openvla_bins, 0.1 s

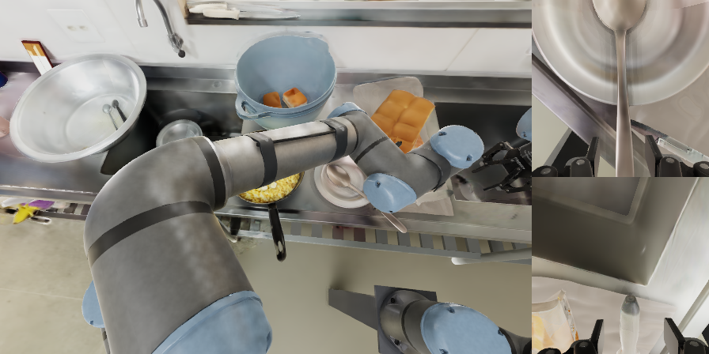R 628 7 681, -28 45 85, 21 89 -40, 55. L 342 70 682, 6 40 91, 77 -60 22, 42. Camera 763, -6 -40 -91

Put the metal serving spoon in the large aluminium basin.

128 128 128 128 128 128 161 128 128 128 128 128 128 122
